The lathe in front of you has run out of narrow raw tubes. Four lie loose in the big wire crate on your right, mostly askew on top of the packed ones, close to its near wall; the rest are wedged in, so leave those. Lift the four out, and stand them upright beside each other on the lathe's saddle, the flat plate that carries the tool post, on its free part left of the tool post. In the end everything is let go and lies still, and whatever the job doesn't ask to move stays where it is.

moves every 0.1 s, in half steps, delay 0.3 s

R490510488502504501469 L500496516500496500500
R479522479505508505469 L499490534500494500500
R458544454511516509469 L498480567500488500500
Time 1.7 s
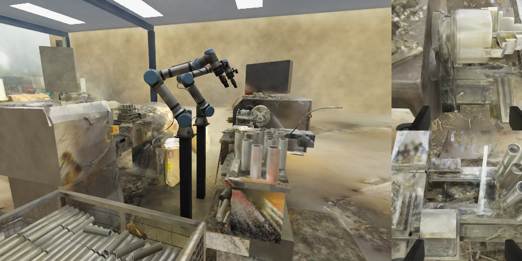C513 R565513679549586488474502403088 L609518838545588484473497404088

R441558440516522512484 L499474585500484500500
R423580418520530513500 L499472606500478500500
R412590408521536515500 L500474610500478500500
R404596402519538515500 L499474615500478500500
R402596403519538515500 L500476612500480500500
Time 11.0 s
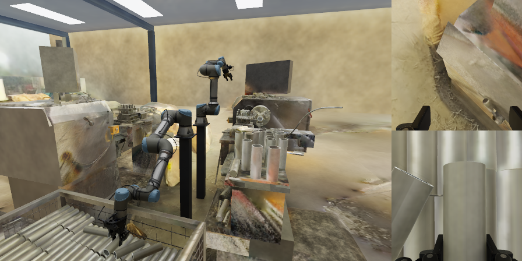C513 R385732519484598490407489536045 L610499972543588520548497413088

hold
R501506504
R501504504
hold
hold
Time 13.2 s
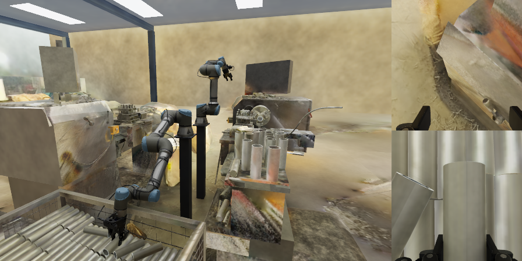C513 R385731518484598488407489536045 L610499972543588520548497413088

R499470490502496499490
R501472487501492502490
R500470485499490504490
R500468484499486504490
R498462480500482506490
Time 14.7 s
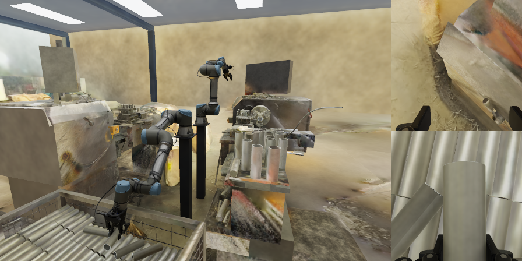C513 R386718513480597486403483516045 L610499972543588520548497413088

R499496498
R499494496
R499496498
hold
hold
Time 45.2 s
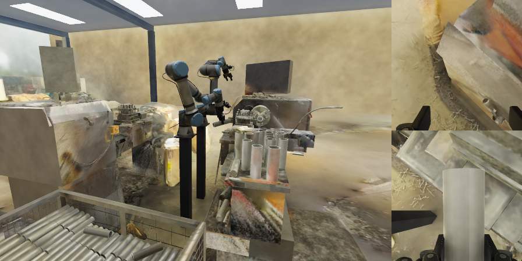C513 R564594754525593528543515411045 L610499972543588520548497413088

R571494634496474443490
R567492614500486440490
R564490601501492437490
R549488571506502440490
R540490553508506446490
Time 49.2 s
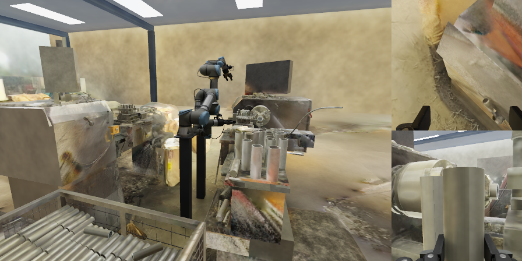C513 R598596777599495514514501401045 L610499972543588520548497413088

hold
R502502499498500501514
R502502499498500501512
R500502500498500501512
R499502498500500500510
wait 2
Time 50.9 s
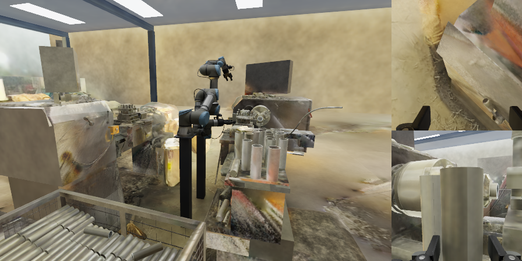C513 R597595776599495514514501401057 L610499972543588520548497413088

R443434506492484500500
R449418527490482501500
R463412546491484498500
R488420553486492502500
R505436548482496503500
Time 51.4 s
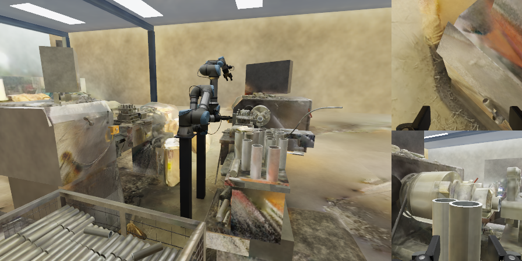C513 R586582777598497522522496402057 L610499972543588520548497413088

R527454538474500510500
R538464533470500513500
R542476524466498518500
R537482521465494522500
R526494505465490531500
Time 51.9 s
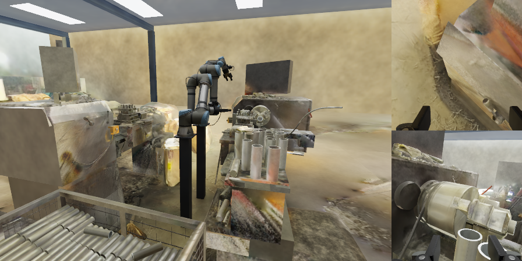C513 R588568788597506525526480405057 L610499972543588520548497413088

R518500497468488534500
R500510477472486539500
R488516466475486542500
R470524444480486547500
R461528436484488548500
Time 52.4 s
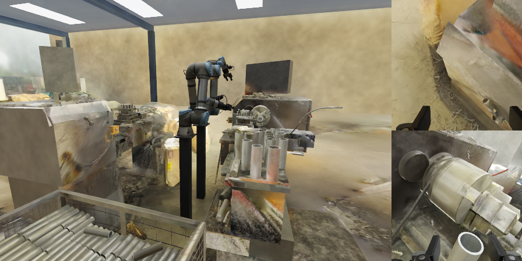C513 R594568789589535527540463416057 L610499972543588520548497413088

R445538414487490551500
R436548398490494555500
R428556377493500558500
R425562367496506559500
R422560364497512555500
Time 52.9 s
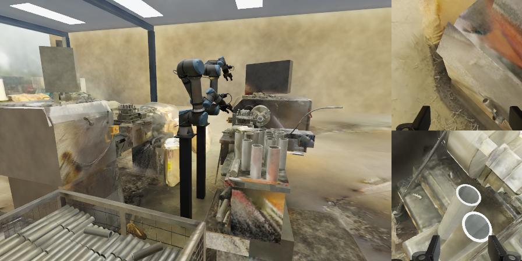C513 R584576772565571527561473425057 L610499972543588520548497413088

R422560364498514552500
R420558365499518548500
R418556363498520546500
R416552364497524542500
R413554362497524540500
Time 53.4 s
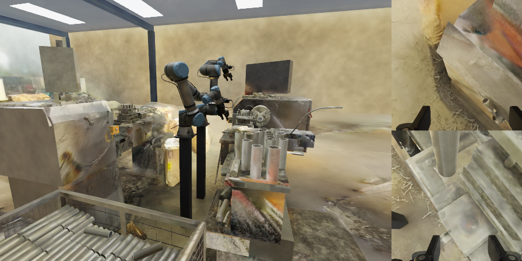C513 R566591741529593521560499420057 L610499972543588520548497413088

R410552365498526538500
R409552368498526536500
R405550369497528534500
R403550369498530530500
R400548372499530525500
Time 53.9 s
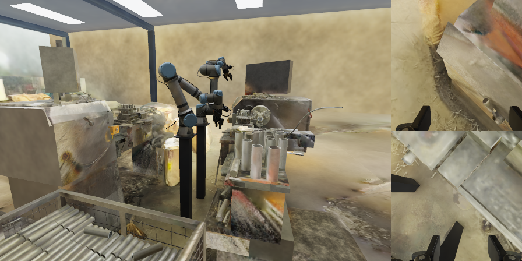C513 R546602710502599517541514410057 L610499972543588520548497413088

R398548373498530523500
R394546376498528523500
R394544376498528521500
R393542378497528518500
R392540377494528516500
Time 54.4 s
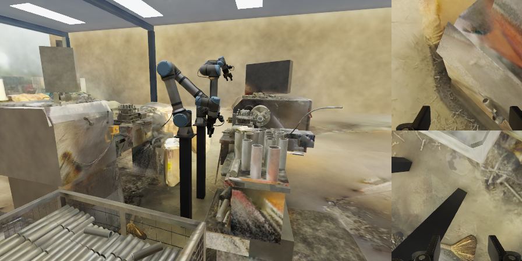C513 R523614680485597517515519403057 L610499972543588520548497413088

R389538380494526516500
R389538380496524516500
R387538380496522514500
R387538380495520512500
R386538383495518512500
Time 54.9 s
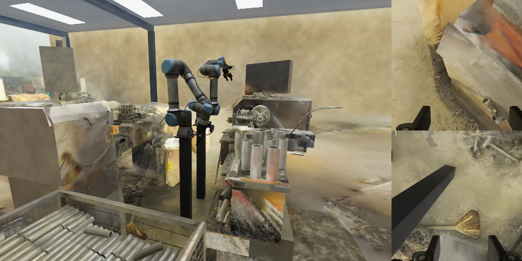C513 R501622655476595518493516402057 L610499972543588520548497413088

R384538383495516512500
R384538383495514512500
R384540383494514510500
R386542384494512510500
R384542385494510510500
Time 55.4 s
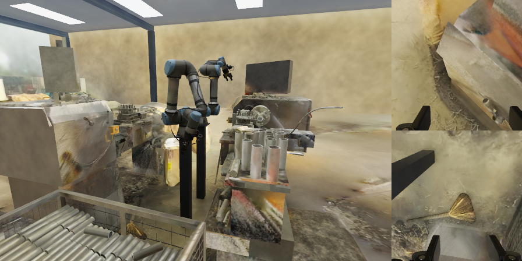C513 R474631628470594518476511403057 L610499972543588520548497413088

R384542385495506512500
R384542385495506512500
R386544384495506512500
R385544387494504510500
R385546387494502510500
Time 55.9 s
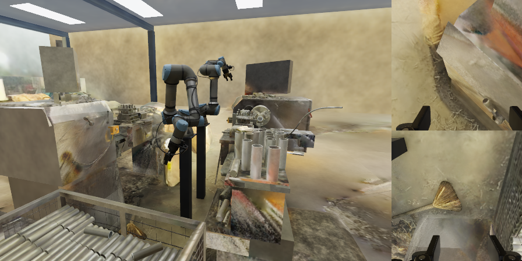C513 R445641598463591517467504406057 L610499972543588520548497413088

R383548387493502512500
R385550387493502512500
R384550389493502512500
R384552389493500512500
R384552389491500513500
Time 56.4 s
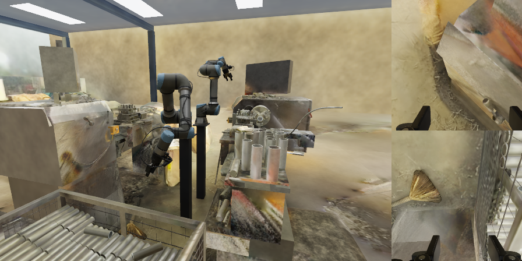C513 R419652572455588513465496407057 L610499972543588520548497413088

R384556391491500513500
R385558393489502513500
R383564396487502514500
R384566400485502515500
R393568408485504515500
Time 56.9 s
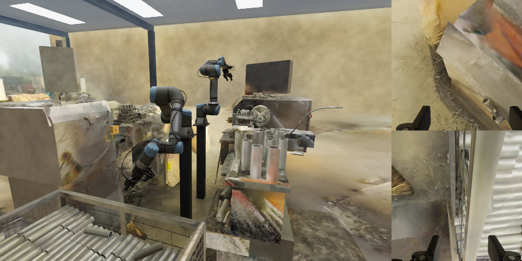C513 R392664546447584507465486407057 L610499972543588520548497413088

R401568416485504515500
R404578425481504514500
R401586428479504512500
R410590446478506510500
R421588462480508510500
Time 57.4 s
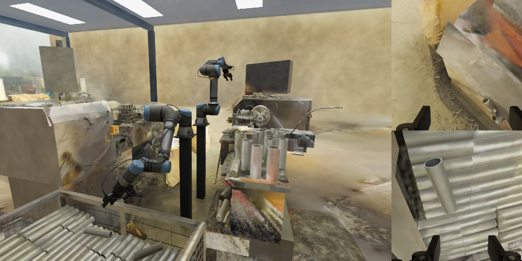C513 R368679524437578498465470411057 L610499972543588520548497413088

R444576487486508508500
R460564497489506505500
R479544506495504504500
R485532506496504501500
R493514506
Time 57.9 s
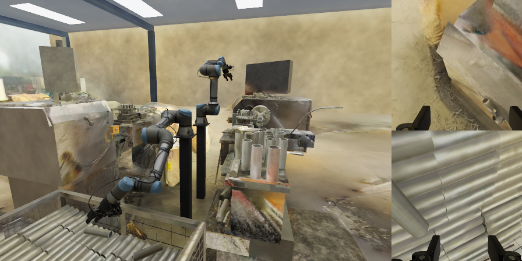C513 R351697516432572491463455419057 L610499972543588520548497413088

R497506503
hold
R499496498
hold
hold
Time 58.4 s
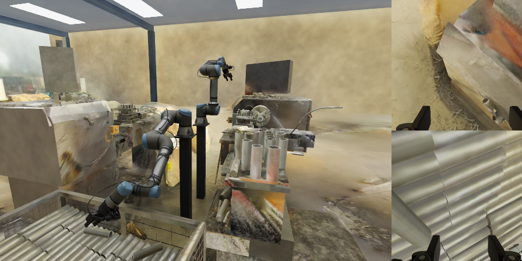C513 R350701517431572491462453420057 L610499972543588520548497413088

R499496498
R499496498
hold
hold
hold
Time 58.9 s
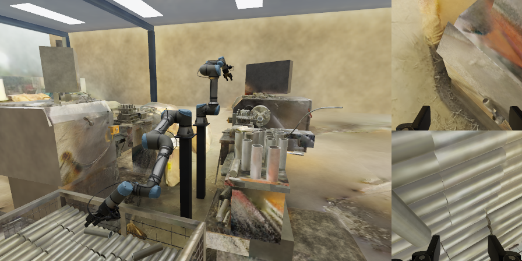C513 R350701517431572491462453420057 L610499972543588520548497413088

hold
R496516507496508499500
R490530517492514500500
R488558545501520496500
R488576568514518490500
R494566568525508485500
R501550556526498482500
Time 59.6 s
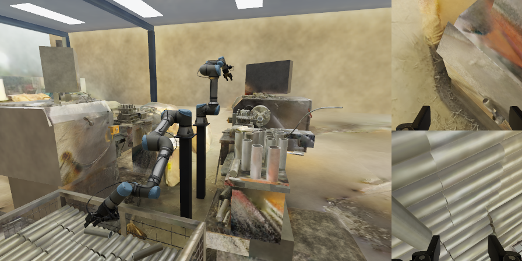C513 R348705519431572493456451425057 L610499972543588520548497413088

R506532542528492482500
R504520530524490483500
R505520526522486481500
R508528527521484479500
R509522518517484479500
